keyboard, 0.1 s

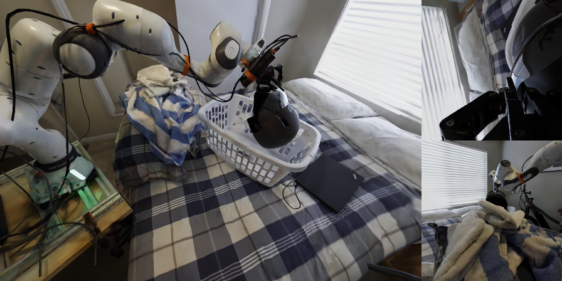R 296 295 619, 80 58 -12, -58 81 5, 8. Camera 732, 1 69 72, 100 -1 0

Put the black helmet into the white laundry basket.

> f9 x8
